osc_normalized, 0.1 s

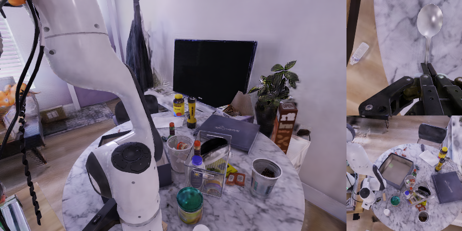R 260 -210 36, -2 3 -100, 96 28 -1, 4. Camera 140 -434 571, 67 59 -45, 65 -76 -4

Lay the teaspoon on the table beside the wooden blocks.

[-0.001, -0.003, -0.019, 0.003, 0.004, -0.006, 1.00]
